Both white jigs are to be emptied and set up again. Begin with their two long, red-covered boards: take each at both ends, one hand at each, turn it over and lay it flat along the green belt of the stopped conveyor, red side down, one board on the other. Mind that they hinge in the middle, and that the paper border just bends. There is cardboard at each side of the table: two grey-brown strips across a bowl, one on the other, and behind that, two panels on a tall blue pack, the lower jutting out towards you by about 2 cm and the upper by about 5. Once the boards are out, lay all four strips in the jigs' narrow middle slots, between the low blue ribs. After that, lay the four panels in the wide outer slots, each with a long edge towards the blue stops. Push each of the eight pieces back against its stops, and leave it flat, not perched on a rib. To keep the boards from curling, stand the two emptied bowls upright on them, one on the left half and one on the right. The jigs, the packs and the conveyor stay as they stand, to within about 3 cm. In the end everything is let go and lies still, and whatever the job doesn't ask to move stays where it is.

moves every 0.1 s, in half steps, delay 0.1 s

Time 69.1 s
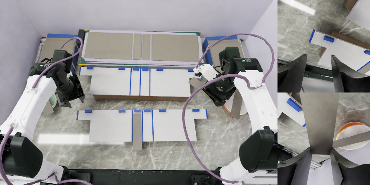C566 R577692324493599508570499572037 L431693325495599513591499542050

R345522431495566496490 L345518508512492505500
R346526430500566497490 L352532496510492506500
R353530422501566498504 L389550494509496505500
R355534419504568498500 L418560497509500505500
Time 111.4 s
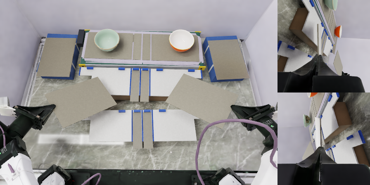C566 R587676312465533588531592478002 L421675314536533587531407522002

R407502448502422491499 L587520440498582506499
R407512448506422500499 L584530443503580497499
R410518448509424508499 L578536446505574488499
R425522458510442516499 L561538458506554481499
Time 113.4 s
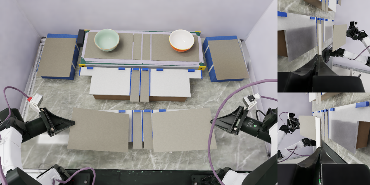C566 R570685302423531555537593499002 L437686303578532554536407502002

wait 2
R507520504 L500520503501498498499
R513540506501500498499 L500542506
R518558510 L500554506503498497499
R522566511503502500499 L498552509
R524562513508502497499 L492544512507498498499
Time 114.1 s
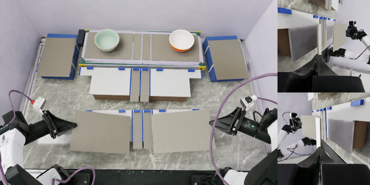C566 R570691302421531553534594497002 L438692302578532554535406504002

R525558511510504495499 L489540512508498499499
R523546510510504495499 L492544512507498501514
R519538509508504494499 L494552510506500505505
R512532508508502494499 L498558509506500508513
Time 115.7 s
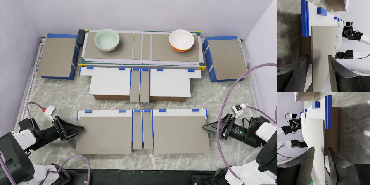C566 R571713303422530555535594499035 L439714303579528554531405503043

R543504506501502498510 L439506506503500508500
R566496507503502497507 L424486508499502513500
R584486510504500493500 L425470501494506519500
R585472513498498469500 L434486503480504541500
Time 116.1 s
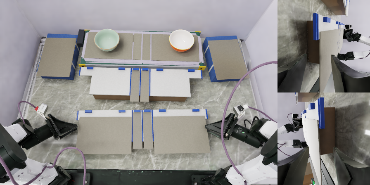C566 R575714304422528556533595498050 L429713306577528557533406502050

R579466510484496449500 L435512507466500558500
R576488519473508431500 L430542526458482570500
R589510535466522423500 L412558553458466575500
R601532561466546426500 L391560586470442572500
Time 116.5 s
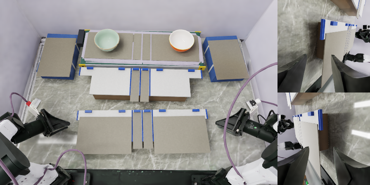C566 R586709307429543556550587496050 L422712308569549554552415511050

R613546580471564430500 L378554603479426567500
R620538597483580440495 L375536616494412556494
R624522608498592448495 L374514626508404549494
R626498617513600458493 L379488633525398538492
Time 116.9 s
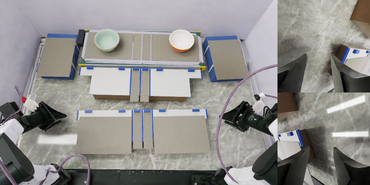C566 R595715315457567560568568472047 L411720319539571559565433537047

R625478622527602465500 L382466633538396530500
R620454621541604474495 L387444630550398519495
R616436620551602481500 L391428625557400510500
R607420612562600490495 L402420613565404501500
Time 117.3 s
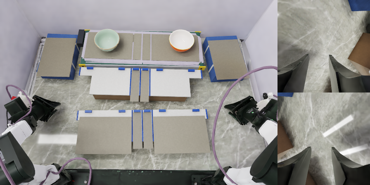C566 R604719327490568572559563449041 L402720333506567574553435555040

R601408604569596497500 L412418601569408494500
R593406589576592508500 L422412583576412486495
R583406575579588513500 L426402576581416483495
R574406562584582520500 L431402562586420477494
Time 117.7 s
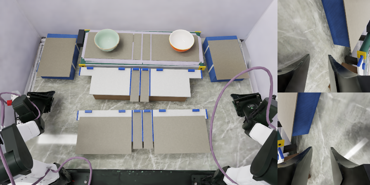C566 R611715339518553583536575445037 L396717345482551584529421554036

R567402551589578522500 L435404550590424475500
R560418541587570522493 L445428539582436479500
R555432532584564523493 L451446532573446484500
R550436525569550512495 L455442522558458492500
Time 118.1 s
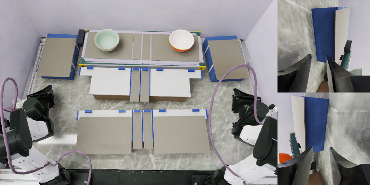C566 R614715344536536586510590458033 L393716351464534587504407537032

R547430519558540503500 L457430513547468501500
R546416514548530494500 L460418510540474506500
R542416510540524490500 L465426507533478508500
R534428506530520489500 L468440504526480507500
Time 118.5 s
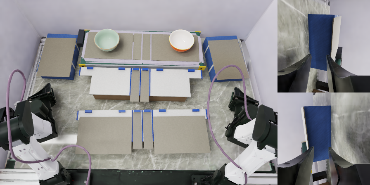C566 R616716347544526586499596471031 L391715353458525587497403526032

R531440503525518493500 L470448503522482506500
R530450502521518491500 L475456502519484506500
R530452502519518493500 L480464501514488505500
R527454502518516492500 L485472502512492505500
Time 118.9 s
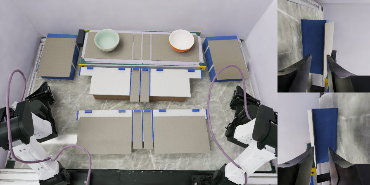C566 R617713347546521586499597476031 L389712353453519586497402520032

R521462503515512495500 L493482502507496504500
R514470502512508495500 L497488503
R507480504508504497500 L500496503
R503488503
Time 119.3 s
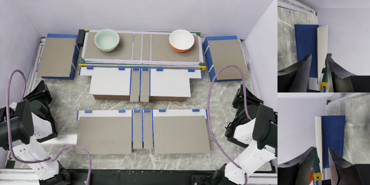C566 R620709347552515584500598482031 L387709353450514585498401515032

R500496503
hold
L503502503
L502504501
L503504500
L503504500
L503504500
L503504500
R493510523 L510514519
R486522543 L518526540497498500500
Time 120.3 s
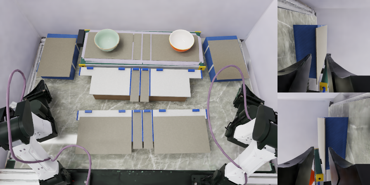C566 R620707347553513584501599484031 L387708354450513585499401515032

R482528564 L521532558
R485536566496500502500 L516540564494494498500
R497526556 L501534551494490498500
R506520548496504502500 L492526543494490498500
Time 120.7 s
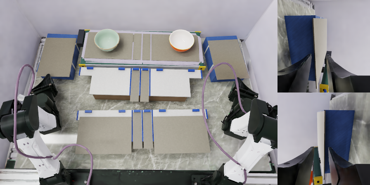C566 R616709357549512586503599485031 L392710364453512587500401513032

R508520531495506503500 L489526525493490496500
R506524518493504502500 L489528512493492496500
R503526505492504503500 L490528502493492496500
R503524500493504502500 L491528498493494496500
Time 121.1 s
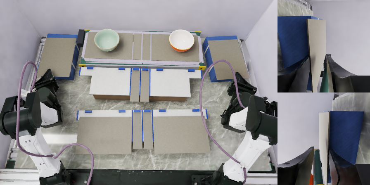C566 R617709363550511586503599486031 L392709369451511586501401513032

R504518498493504502500 L493524496493494496500
R504514498495504503500 L493518496494496495500
R504510498495504503500 L493512496495496496495
R503504500 L494506498495496496495
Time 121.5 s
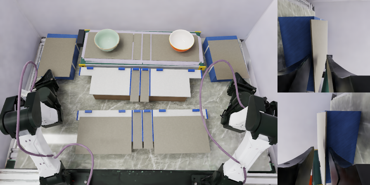C566 R617710363550512586502599485031 L392711369450513586500401514031

R504486501497502500482 L493488499497496497481
R503470503497502500482 L494472500497496497484
R505446504500502500475 L493448502500496497478
R503428505503502500487 L493428505504496498488
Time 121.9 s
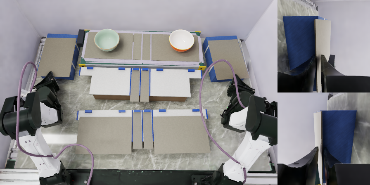C566 R617711363550515585501598482010 L392711369451516586499402518009

R502410486503502500493 L494412482504496498494
R500412463 L495422454493496499500
R493422420494502500500 L504426413491496498500
R488432383493502499500 L509424383493496499500
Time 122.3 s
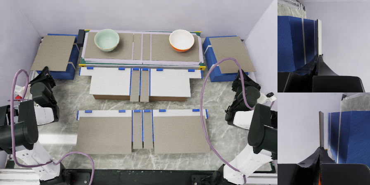C566 R616695362550511586502599487002 L392696367451512586499401514002

R476454360492496501499 L525440373494512500499
R469470356489488501499 L534460376492526501499
R455482376487468499499 L546482402489546501499
R439494394484452500499 L560498425486562501499
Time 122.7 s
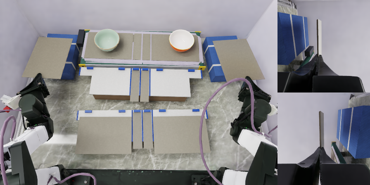C566 R613681343549508587503599489002 L395681348454509588501401511002

R428512421483436498499 L573512452483576501499
R415532439477424499499 L584526464480584501499
R404546458476414500499 L592528477483592501499
R396546470477406502499 L597516483489596501499
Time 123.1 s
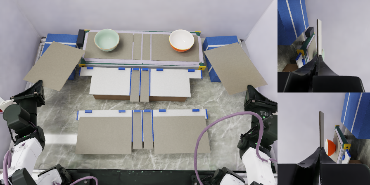C566 R606675331528508596509599489002 L401679340481513597506401514002

R393530483484402500499 L596500496496598502499
R398510496493400496499 L594496502497598503499
R401498510500402494499 L590504507497598503499
R405500515502404494499 L584508510497598503499
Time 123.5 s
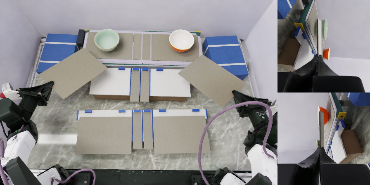C566 R594680330486517598512598485002 L413680342523516596512402514002

R404508528501404496499 L582516518499596502499
R399516537501402496499 L587522522497596500499
R407526552501410498499 L587534531497592497499
R415536558502416501499 L580544536497586495499
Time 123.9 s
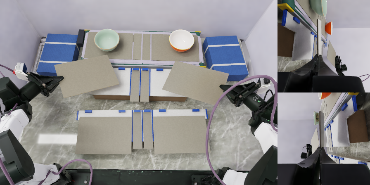C566 R582680338446518582520598492002 L423680349561518577520402507002

R434544551502438504499 L560556528497564492499
R452546540500458506499 L544564520494544489499
R471536518500476506499 L527546497494524489499
R485522508502484504499 L514522491495516490499
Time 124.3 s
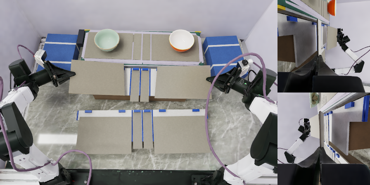C566 R572687349425518563521598496002 L431689357581519556522402502002

R493506505506490502499 L508500488498510493499
R494496500507490504499 L505494488498510493499
R494496495506492502499 L505496488497508492499
R492498493503492503499 L505498488497508492499
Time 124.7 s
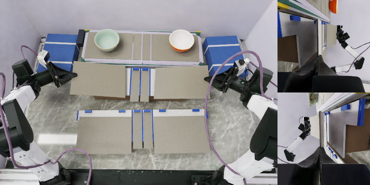C566 R572689350424518562521598497002 L432690357582518554521402501002

R494498492502492504499 L504500490497506492499
R494500492500492506499 L502502494497504495499
R494500492502492504499 L501504496
R495500496500494503499 L500504497
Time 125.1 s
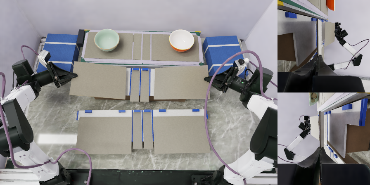C566 R571689350423517561520598499002 L433689356584516551519402500002

R497498497
hold
hold
hold
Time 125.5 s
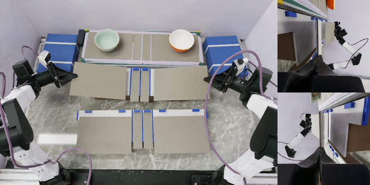C566 R571689350421516559519598500002 L433690355585516551518402501002

hold
hold
R494520495 L505520494499500502499
R488538489499498502499 L515536486499502502499
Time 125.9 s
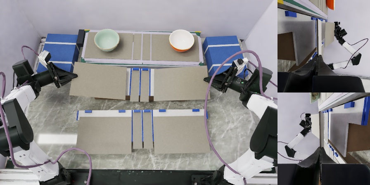C566 R571689349421516559519598500002 L433690355585516551518402501002

R488548489 L516548485
R488558487 L515552486
R491550486 L511542494
R495540488 L507530501507502504499
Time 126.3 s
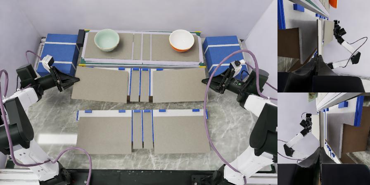C566 R570694349420516558519598500002 L434695353585517550516401505002

R488530489499500502514 L513524501509502505514
R481530489499502502507 L520524501507502504506
R478542489497502500517 L524530497507502504516
R477550490496502502508 L524538500505500504508
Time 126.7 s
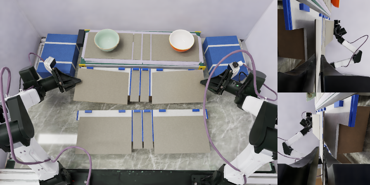C566 R568697349419515557519598502011 L435698353585516549517401504010

R488552495494504500515 L514542502505500504516
R494552495494506500507 L507542504506498505507
R500542494494508500505 L503534505506498505505
R500536494496508499500 L505528504506498505500
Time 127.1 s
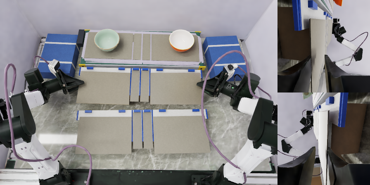C566 R566702349418514556519598502025 L437704353586516548516401504025

R500530494496508499511 L505520504506498505511
R500528494496508499511 L504518501506498505510
R508526494494508500520 L497516500503498505520
R518526492493508499513 L490514502503498505513
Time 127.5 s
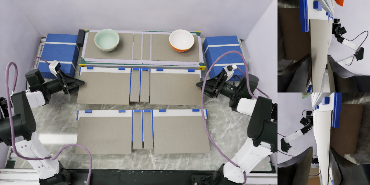C566 R566704349419514556519598503037 L437705353586516549516401502037

R540524490492506501511 L466514502502498504512
R562520490492506501500 L444512504
R568482498498506496500 L437476511508500509500
R562442508505504491500 L444440512511502512500
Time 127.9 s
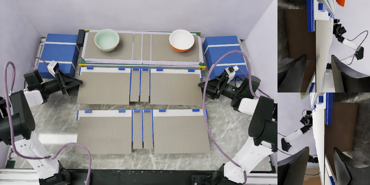C566 R570705349419515557519598501050 L433706354586516549517402503050

R521390510519496475500 L490394505525510527500
R486346509534492461500 L527358497537516540500
R453330499547486446500 L561344482551522555500
R431344491552486437500 L575346478560524565500
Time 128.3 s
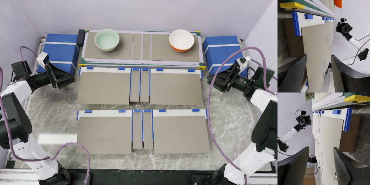C566 R575690352420517557529595513050 L429693357585520548527404493050

R423388476548484433500 L578384465559526570500
R425424467541486432500 L574422458553526573500
R433456461538486429500 L565456450549526575500
R439468455539484425500 L560470446551530576500
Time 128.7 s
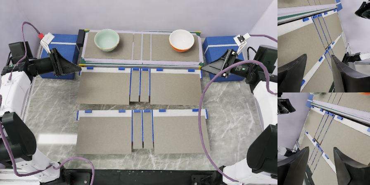C566 R561667350419524553551574544050 L442672353585531542548422460050

R445486447540478424490 L551482441551534576490
R452498442539474422490 L544488440552538577490
R462520440534470421485 L534504440548544576485
R470536440530466420492 L527518439545548576492
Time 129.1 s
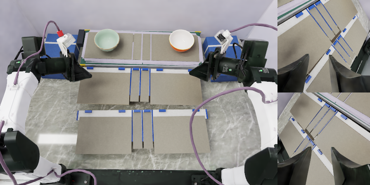C566 R548662343421540546561545566040 L454669345581548535558450435040

R480554440527460420487 L517532441541552575486
R490564441524456420492 L510542440538556575491
R500578442517450422486 L502552443535562573486
R505584443513446424491 L498560445530566572492
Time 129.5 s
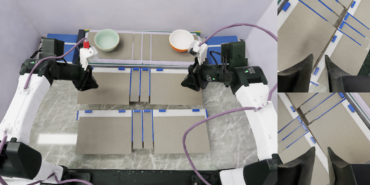C566 R540669334428560534553516584025 L461675336571567522548478415024

R510598445508442427486 L491578447523570568487
R513616448502438428492 L488596447517572565492
R521632452495442435491 L481612452508564558485
R529640451490448441500 L476622458502556552490
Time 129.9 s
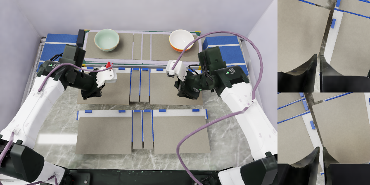C566 R537680326441579517526499597009 L464684328556582509520497402007

R534626458490464454493 L474598475501538538500
R536606468490476465500 L475570489503524527500
R531568479494488476500 L480536501507514517500
R525542490499496483500 L486520507509510511500
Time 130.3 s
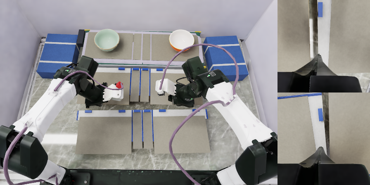C566 R538695320454589502506500600000 L462697322544590497503495400000

R521528494499500489500 L488514505508508509500
R519526493499500489500 L487514502505506510500
R519528490496502489500 L489512501505504510500
R519528490496502489500 L489512501505504510500
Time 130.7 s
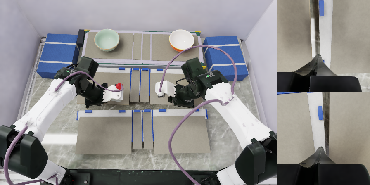C566 R539696321455589503504499600000 L462698323543590498501497400000

R516522490497502492500 L492510501503504508500
R510512495500502494500 L494504500503504505500
R506504500
hold
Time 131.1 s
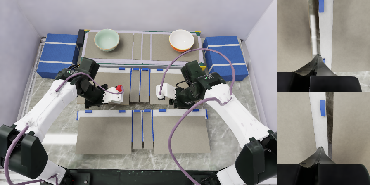C566 R541699319459591501505501600000 L461699323540592498499498400000

hold
hold
R498496499
R498496499
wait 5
R497524500 L501526496
R499550502 L501552493
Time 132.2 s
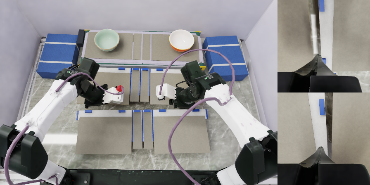C566 R541700320460591502505500600000 L461700323539592498499499400000

R499560502 L502564494
R498554506 L505556504
R493532520 L509530521507498495500
R493520526 L507516525505498497500
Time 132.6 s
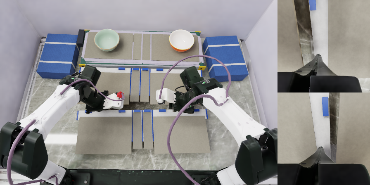C566 R542707318460592501505501600000 L460709320538592496498497400000

R497512534 L507506535
R500510540 L506504539
R499504550 L505500549
R498496557 L502494555
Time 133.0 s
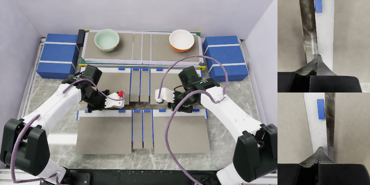C566 R541709320460592501504501600000 L461711323539592497498497400000

R502494555 L501492554
R506496551 L499494552
R505498536 L499496541
R505498525 L498496533
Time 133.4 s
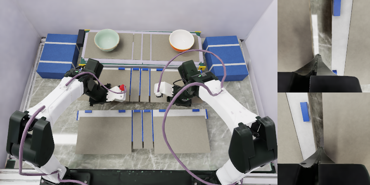C566 R540709326460591502505500600000 L462710329539592497498498400000

R504498522 L497496531
R503496521 L497496531505500497500
R503496503 L496496520508500497500
R503494481 L496494510508500497500
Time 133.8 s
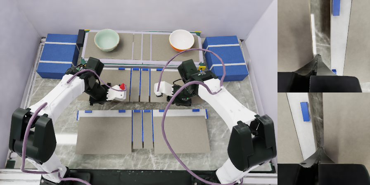C566 R540709326460592500505501600000 L462710329538592495498495400000

R502468473 L495486493508500497500
R502438467 L496474478508500497500
R490406438502498501500 L503432463508498497500
R479390402 L511394454507498498500
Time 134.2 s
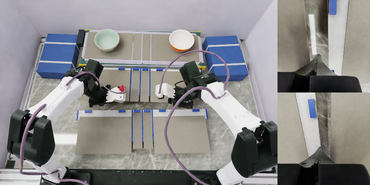C566 R541705323459591502504500600000 L461710327539592496498496400000

R478402361 L526390412504496501500
R486422337497500497500 L535400374499496504500
R509472319491502495500 L529430339496492505500
R527512314485506493500 L513460320492488506500
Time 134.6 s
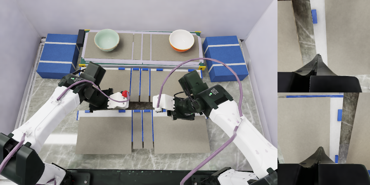C566 R536689304456590505499494600000 L468695315541591501494503400000

R538554332485508493500 L492500318491482508500
R543576350488508492500 L481520327492480506500
R535588395492510493500 L471550350493478505500
R524592436495510496500 L469570375494476500500
